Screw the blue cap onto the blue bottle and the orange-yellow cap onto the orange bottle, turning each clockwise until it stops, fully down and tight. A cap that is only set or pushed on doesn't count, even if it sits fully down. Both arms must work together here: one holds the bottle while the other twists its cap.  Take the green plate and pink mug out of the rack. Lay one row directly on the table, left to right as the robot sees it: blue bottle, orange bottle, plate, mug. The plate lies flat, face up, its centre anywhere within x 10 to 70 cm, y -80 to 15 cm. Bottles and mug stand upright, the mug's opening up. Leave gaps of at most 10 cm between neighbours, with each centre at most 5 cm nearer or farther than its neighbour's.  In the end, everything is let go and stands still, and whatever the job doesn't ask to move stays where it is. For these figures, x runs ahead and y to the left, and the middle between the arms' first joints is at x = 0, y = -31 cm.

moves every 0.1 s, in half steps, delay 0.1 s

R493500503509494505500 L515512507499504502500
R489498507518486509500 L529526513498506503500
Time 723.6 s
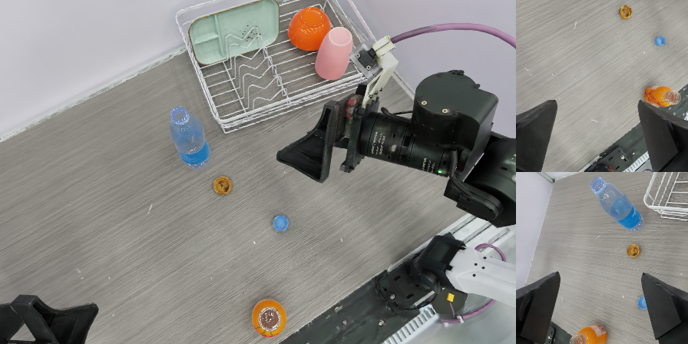C571 R513618302416535542555556562087 L438616247520564574596472498087

R473494514536472517483 L564556529496514507474
R460480520556458527483 L587572546500518512474
R442466523579448536487 L598580557504520516481
R432456524593440540500 L592580568508516517500
R429448520601442542500 L588580579513514517500
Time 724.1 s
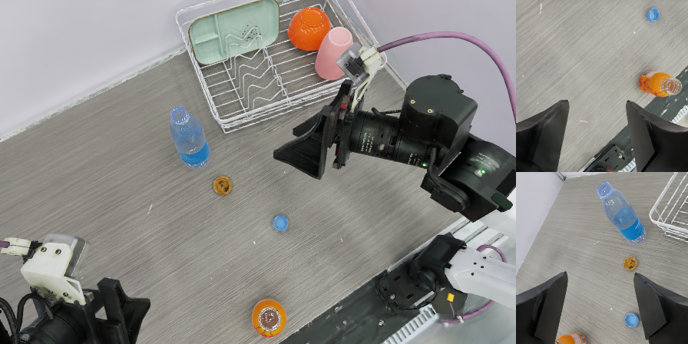C571 R508624306407520531537546581071 L458635251531572562595474483062

R436438517605446543500 L590582587515512518500
R451434508594456538500 L597586594516514517500
R466436503581466533500 L601590599517514515500
R483442497558478524500 L605588601519514514500
R494456494539488517500 L609582606522514513500
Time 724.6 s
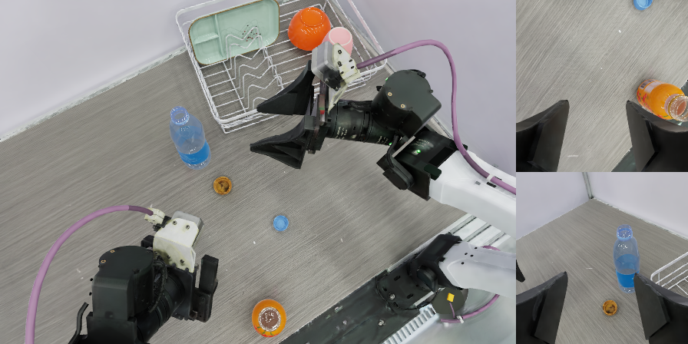C571 R498620310401494510509511599071 L479657261533577554593484466062

R499470495524494510500 L612574605526516511500
R499478497516496508500 L612566605525516508500
R500486500511498505500 L613558606526516507500
R500488500510498503500 L620548610527518505500
R501492503506500501500 L606520607531514500500
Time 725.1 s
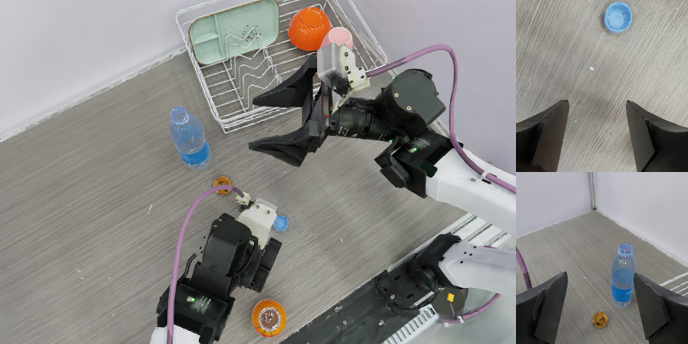C571 R498616309401489506506502600071 L500679273534580549587492452062

R501496503 L587498595532512498500
R500498504 L551476571528506496500
L529466557524502496500
L514464546519500495500
L512468538516500496500
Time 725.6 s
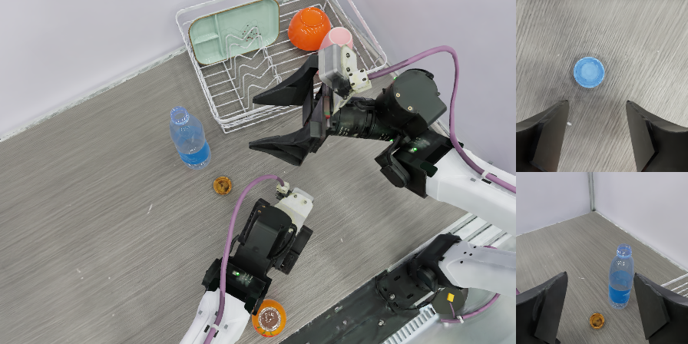C571 R498616310401489506506500600071 L510682280537577552584495447062

L510470534515500498500
L510472534515500498500
R500496500 L509476531513500498500
R500496500 L506484520508500498500
R500496500 L502496508
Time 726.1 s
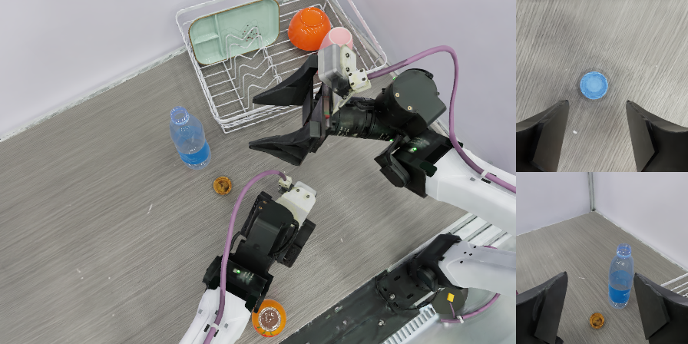C571 R498616310401489506506500600071 L512678284538572557584498446062

R500496500
R500496500 L498506496
R500496500 L498506496
L498504496
L498504496
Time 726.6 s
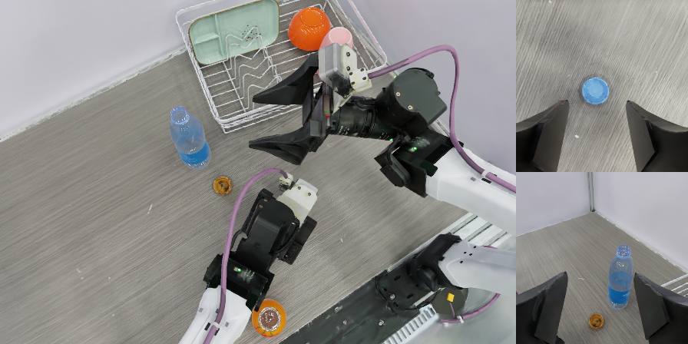C571 R498616310401489506506500600071 L512678285538572558584498446062

L498504496
L498502496
L498502496
L498502496
L498502496
L498502496
L498502496
L498502496
L498502496
L498502496
L498502496
L500508500
L501512505
L505524515
L508536521
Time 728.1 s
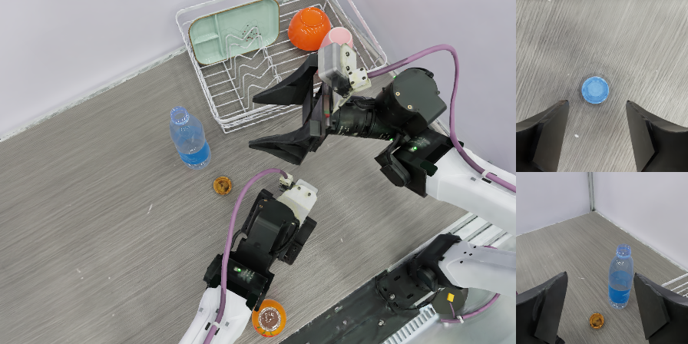C571 R498616310401489506506500600071 L512680284538573557584498446062

L511538528
L514528534507500497500
L515506537510500495500
L500500500500500500500
L500500500
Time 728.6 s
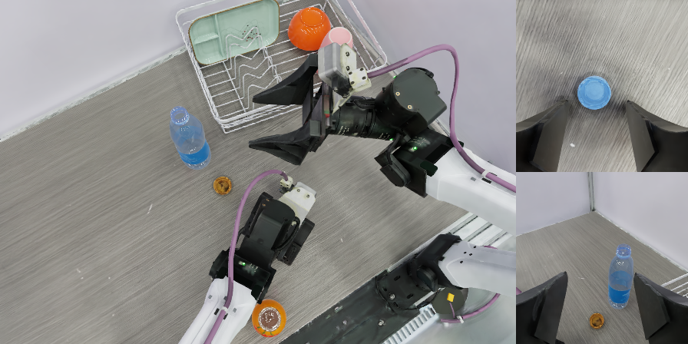C571 R498616310401489506506500600071 L512686285537575555584498446062

L496500495
L496502495
L496482495500500500500
L493462496
L494448499504498498500
L495432504507498497500
L502446515510498495500
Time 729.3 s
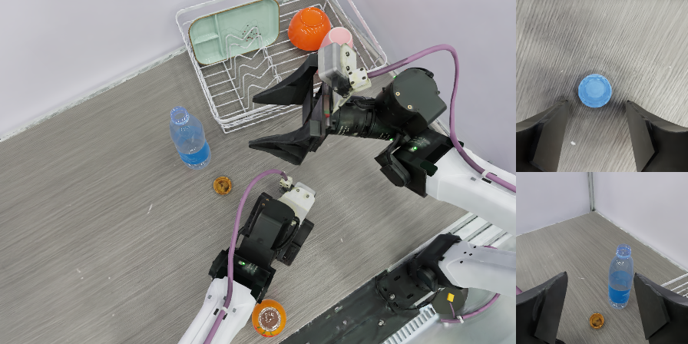C571 R498616310401489506506500600071 L511686283536577553585498447062

L510466525510498495500
L513490529510498495500
L516508531510498495500
L518514532510500495500
L517516529508500495500
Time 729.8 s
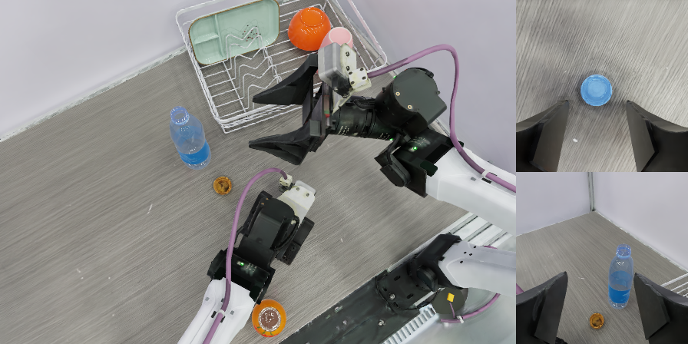C571 R498616310401489506506500600071 L511686285536576554585498447062

L513502524508500495500
L512498519507500497500
L510498515505500496500
L508498514
L508500514
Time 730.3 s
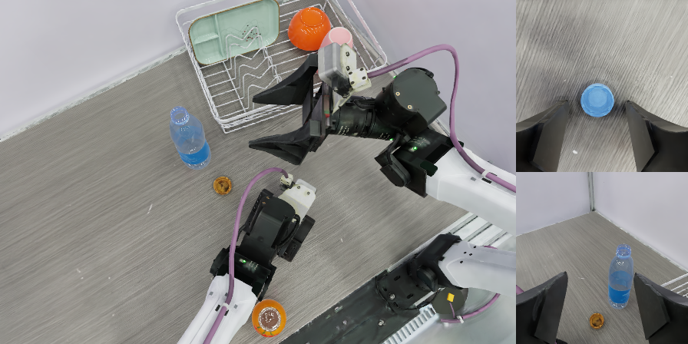C571 R498616310401489506506500600071 L512686286537575556585498447062

L508500514
L506498513
L505500508
hold
hold
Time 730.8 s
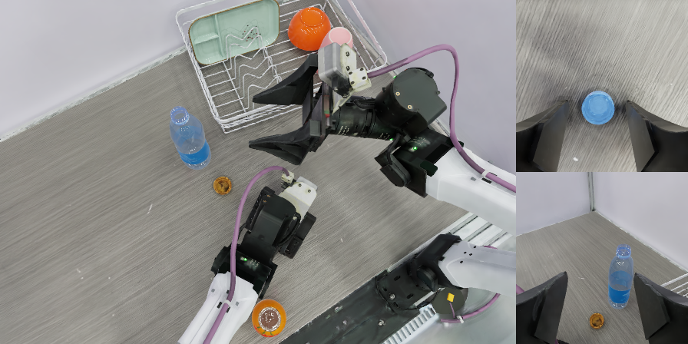C571 R498616310401489506506500600071 L513686288537573557585498447062

hold
hold
L498500499500498500460
L498500499500498500460
L498500499500498500460
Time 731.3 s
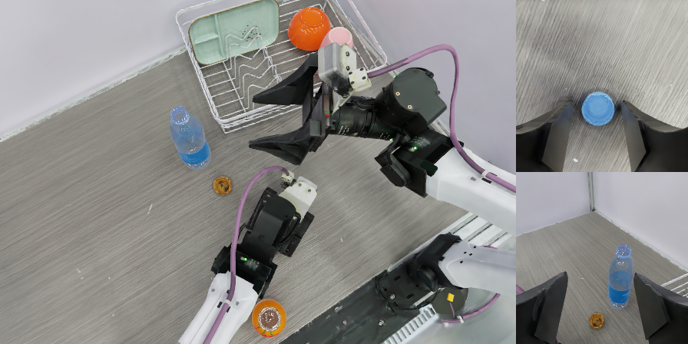C571 R498616310401489506506500600071 L513686288538573557585498447031

L499500497499500502470
L499500497499500502470
L499500497499500502470
L498490496498498499490
L495482497499498497490
L479456496501490482490
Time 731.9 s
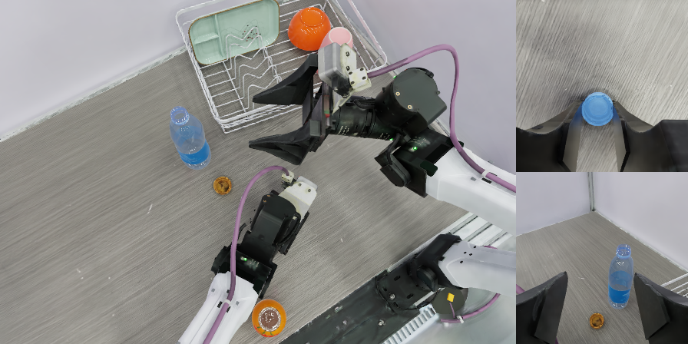C571 R498616310401489506506500600071 L513686288538573557585498447031

L463430496504482467490
L433396499509472442490
L417364506517464419490
L422342521525466405490
L433336529530472401490
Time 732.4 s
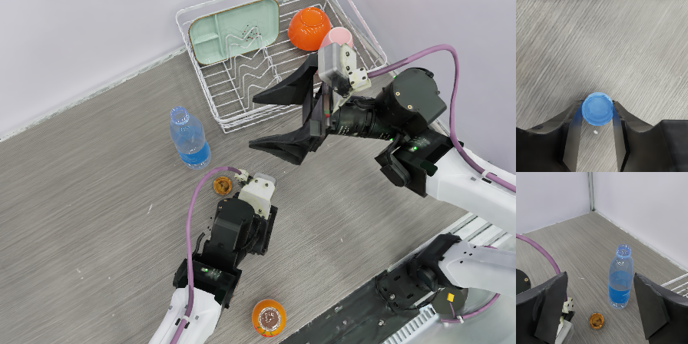C571 R498616310401489506506500600071 L497676288542562567591474467031

R499508495508496502500 L445336532532482400490
R499514490514494504500 L452338529532492400490
R493542473539486509500 L455326529535500400490
R487576457558480512500 L455312529538506399490
R467600447571476515500 L469310521540516407490
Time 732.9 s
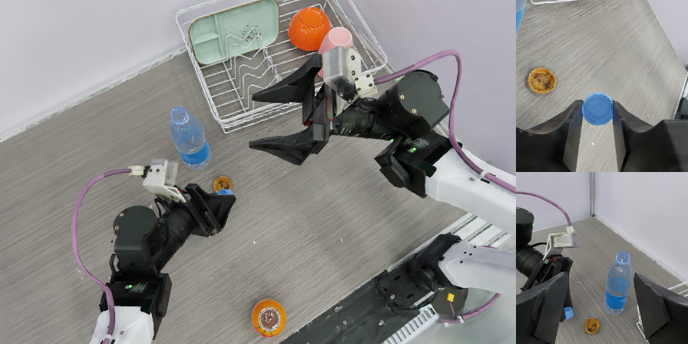C571 R498617308401484500502488599071 L481653297552522583568430476031

R449594441577476519500 L483324513537524415490
R447552449573480523500 L501356503531528434490
R457522460563486524500 L512370496529526452490
R480502476544492520500 L514400488524520472490
R493498484528496512500 L512430484520514486490
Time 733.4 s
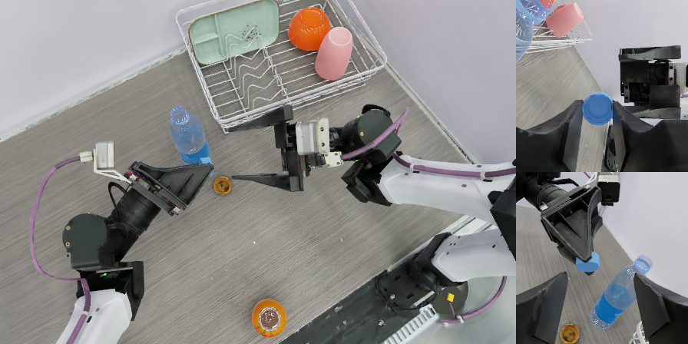C571 R488630301404480481492455589071 L478633301560488579532413463031

R497502489515498507500 L507456488515508495490
R498506492508500502500 L505472491510506499490
R498512492 L501480494509504501490
R497514493 L501482494509504501490
R497516493 L500482496509502501490
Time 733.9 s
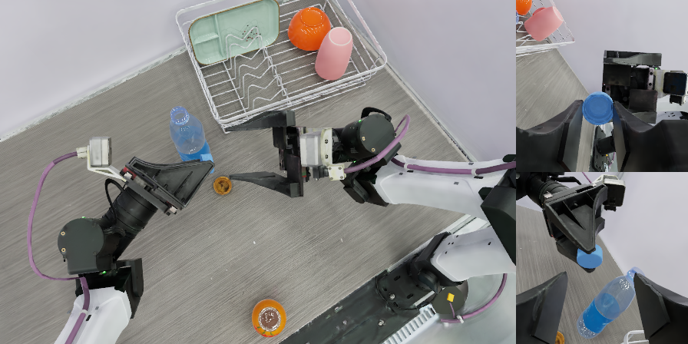C571 R488628301405477479494448585071 L479630300562484577528413459031

R498518496 L499486497508500502490
R499518497 L500492500
R500516500
R502510501
R501504503
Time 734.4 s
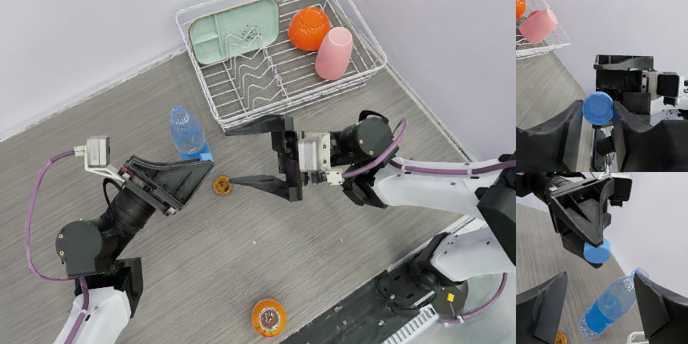C571 R488629300405478479493448585071 L479628300562482576528415456031

hold
hold
hold
hold
hold
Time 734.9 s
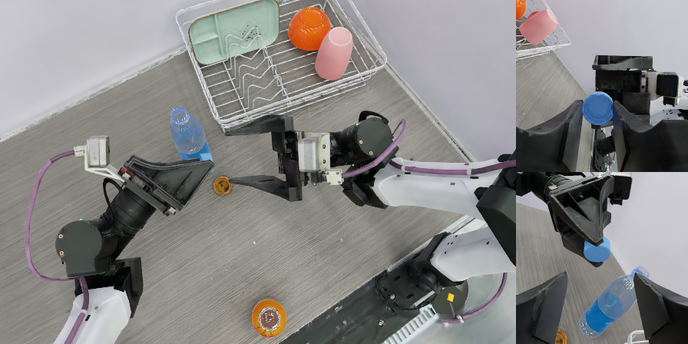C571 R488630300405478479493449585071 L479628300562482576529415456031

hold
R494500499
R487498494
R471494490
R457492486
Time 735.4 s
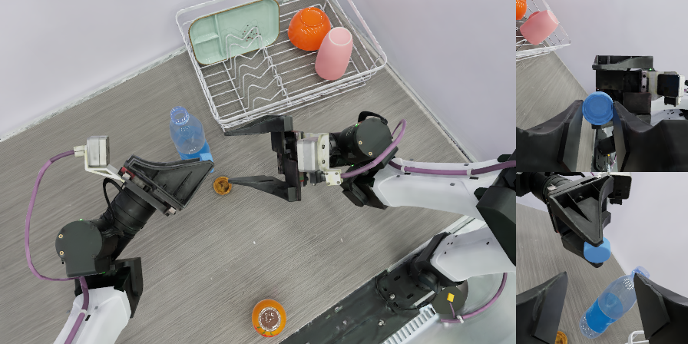C571 R487630299405478479493449586071 L479628300562482576529415456031

R454488491
R454480498
R466478505
R475478506
R483480508
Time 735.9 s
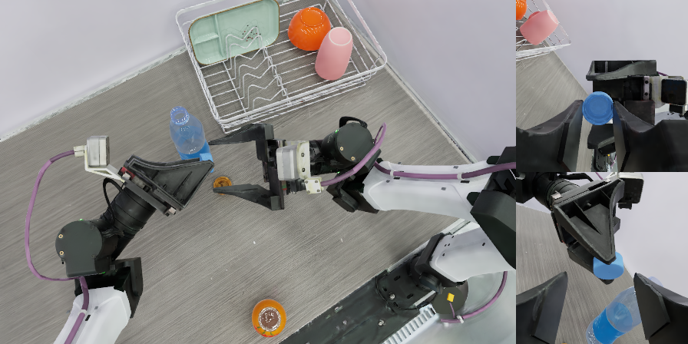C571 R481630296404479479492451587071 L479628300562482576529415456031

R489482507
R490480505
R490480505504498505500
R491480504504498505500
R492482502504498505500
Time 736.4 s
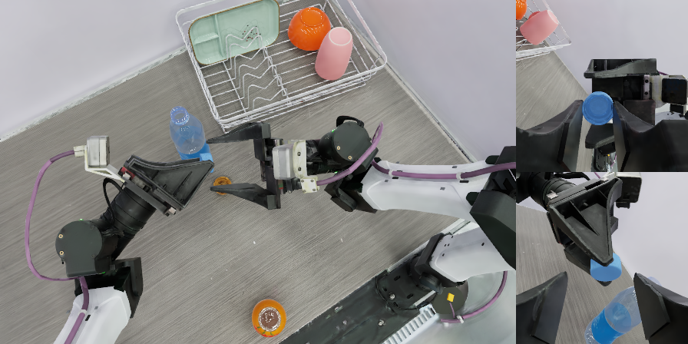C571 R480630297404479480493450587071 L479628300562482576529415456031

R497488498
R499492497
R499496497
R499496497
hold
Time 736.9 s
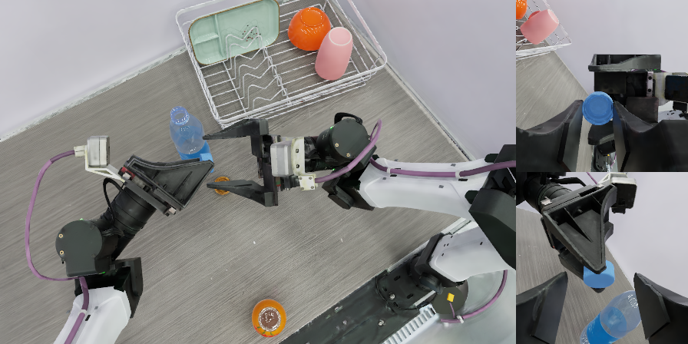C571 R479628298404478480494450586071 L479628300562482576529415456031

hold
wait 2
R501500498500500500460
R501500498500500500460
R500500500500500500460
R502500501500500500467
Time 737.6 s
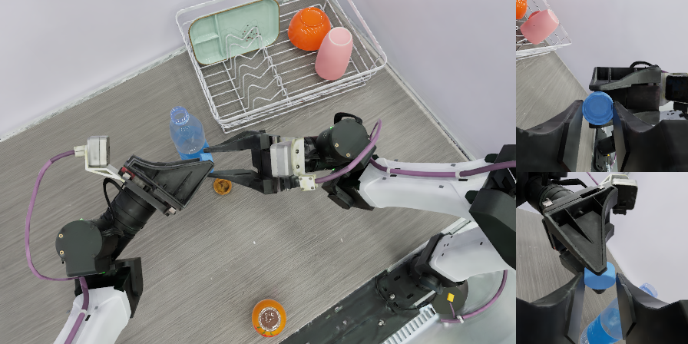C571 R479628297405478479493449586031 L479628300562482576529415456031

R502500501500500500470
R502500501500500500470
R500500500500500500470
L500498500500500500516
L500498500500500500516
L500498500500500500515
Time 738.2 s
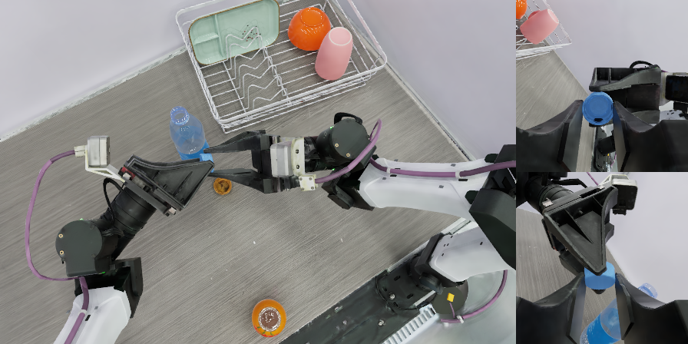C571 R479628297405478479493449586031 L479628300562482576529415456043

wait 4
L491500495
L485500491
R503504499508504495490 L456508476504498512500
R504510498513508489490 L430518462509496524500
R506516487529514475490 L412548460517492545540
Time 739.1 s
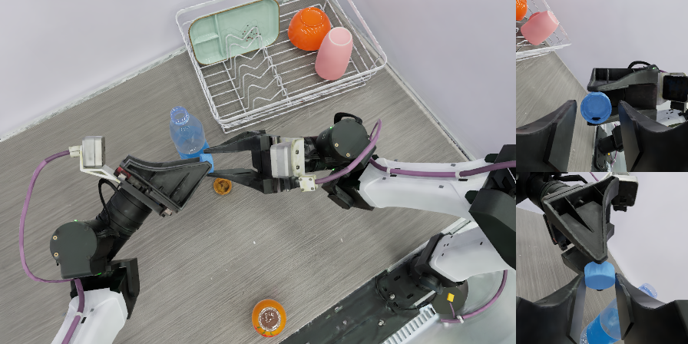C571 R479629297404480479493447585031 L474627298563482576532417454045

R510518476542518465490 L409578466523492563540
R511514462555518456490 L425614489524494576531
R509520459563518447490 L438638509526498581500
R507524453572512436490 L452656529526500584500
R512530446580508427490 L458670547526502584500
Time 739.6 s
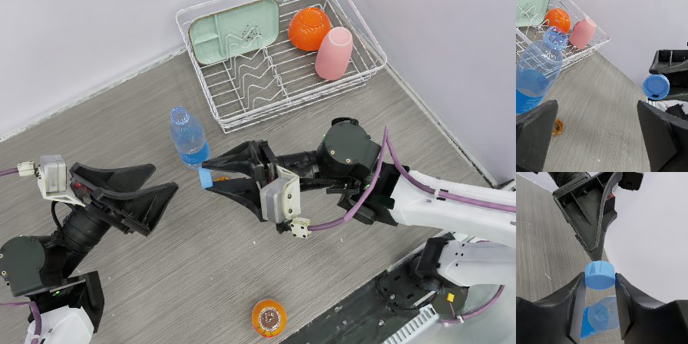C571 R479623288402501481487425564031 L459637297563493578564447444086

R520526444584500423490 L464670560527504582500
R530522443588494420490 L468658565532506582500
R541514452589486423490 L477622549528508566500
R545508460588480425490 L488596535522508553500
R543522479574482432490 L495566516511504532500
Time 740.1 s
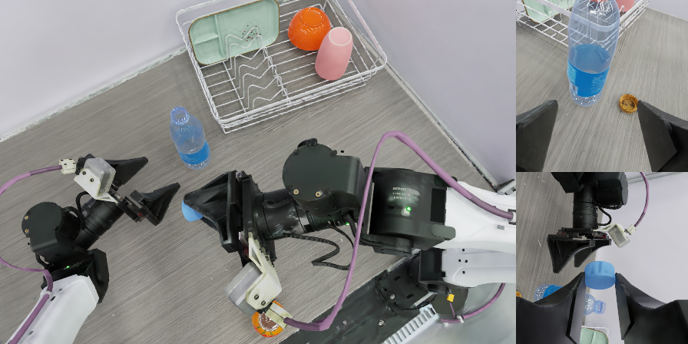C571 R478613273409540486458411519031 L452659307564507577577489437086

R543534491557484441490 L500546507506504518500
R542546504537492455490 L502540504499502509500
R535542507521496469490 L503538502
R525532506511498481490 L503538502493502500500
R517520503506498487490 L504538500491500499500
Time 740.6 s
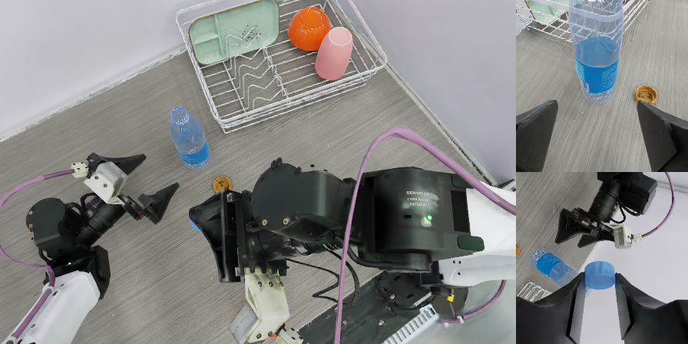C571 R482615272422562492439421495031 L452660308564509576577499436086

R512512500502498492490 L504536500492500498500
R509510501501500494490 L504526498494500499500
R505506499 L501512498
hold
hold
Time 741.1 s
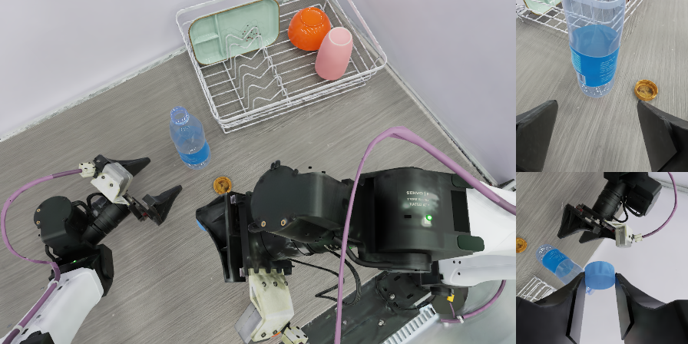C571 R484617273424564493436424494031 L452664308564511576576497435086

hold
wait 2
L508502507
L514508516
L532516540
L546524563
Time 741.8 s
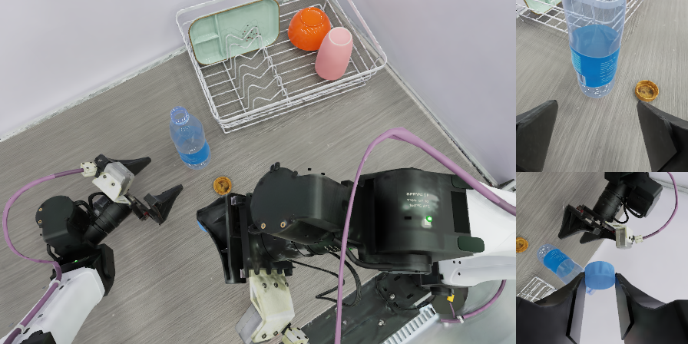C571 R484617272424565493436424493031 L454666309564512576576496436086

L553524579
L553522582
L542518570
L532514564504496498500
L524512552502494497500
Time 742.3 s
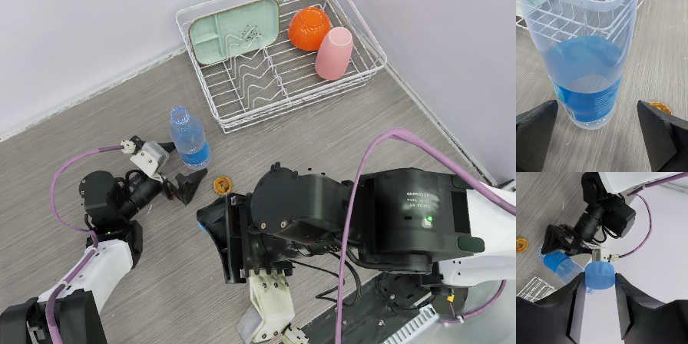C571 R484617272424565493436424493031 L465673322566513574575497434086

L522508548504496498500
L518504539504496498500
L515498533505498496500
L505494522
L500490516
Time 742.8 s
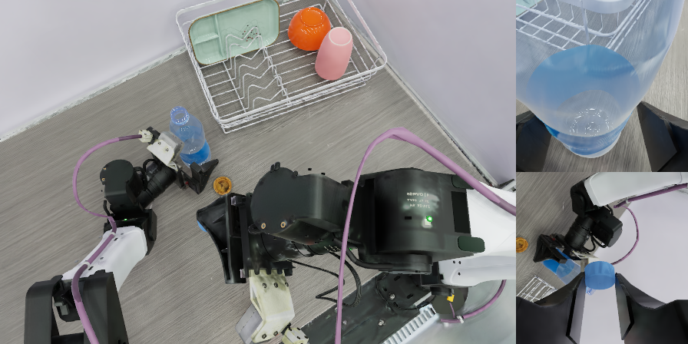C571 R484617272424565493436424493031 L469677327565514575576496435086

L497486512
L498482511505498499500
L498482511505498499500
L498484511
L500488507
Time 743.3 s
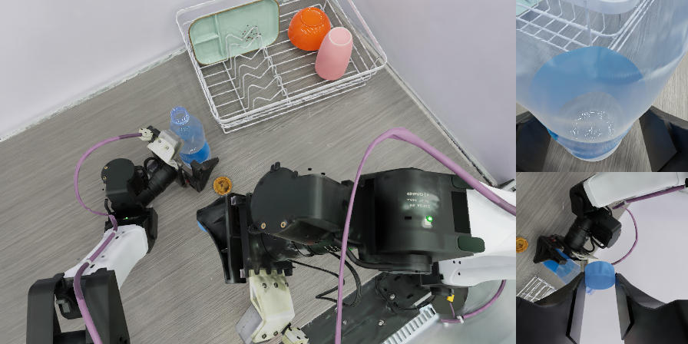C571 R484617272424565493436424493031 L469676328564513576576496436086

L500492504
hold
L501504498
L501504498
L501504498
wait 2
L496502500
L493502500
L488502500
L486502501
L490502501
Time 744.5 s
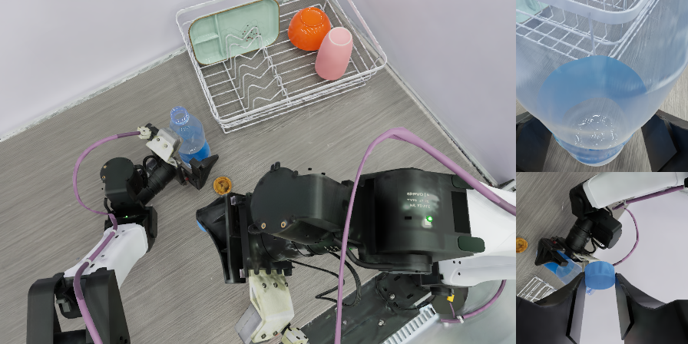C571 R483617272424564493436423494031 L469675329564511576576497436086

L493500500
L493500500
L494500499
L494500499
L494500499
L494500499
L494500499
L494502499
L497504498
L501504498
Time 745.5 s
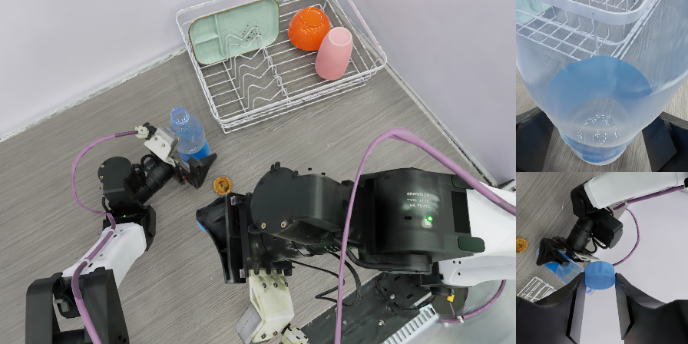C571 R483617272424564493436423494031 L468675329564511576576497436086

L504504498
L503502499
hold
hold
hold
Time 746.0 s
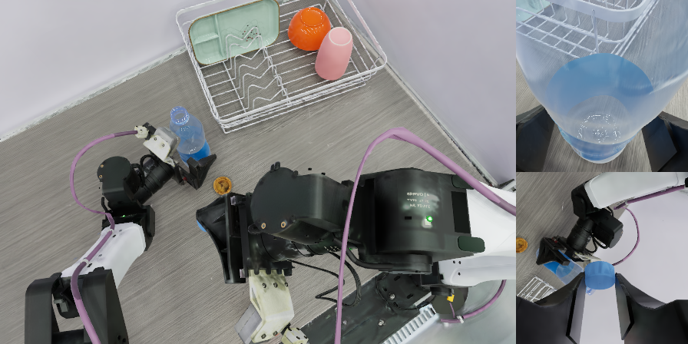C571 R483617272424564493436423494031 L468675329565512575576496435086

hold
L503500499500500500460
L502500501500500500460
L502500501500500500460
L502500501500500500460
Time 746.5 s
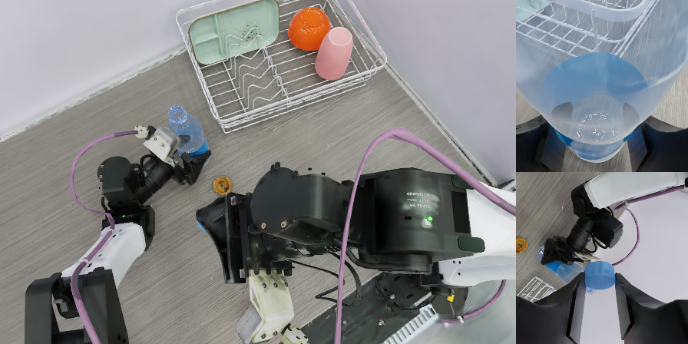C571 R483617272424564493436423494031 L468675329565512575576496435054

L502498501503500499460
L502498501503500499460
L499488497
L499476495501500503490
L494456464503498511490
L490436431502498520490
L482428375503496530490
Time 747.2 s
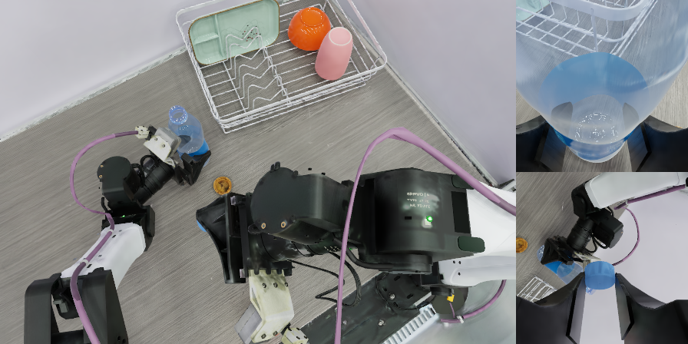C571 R483617272424564493436423494031 L468675325565514575576497435054

L473420341506494536490
L463434326509494538490
L460460323509494538490
L460494326506496536490
R500502500 L465518322502498536490
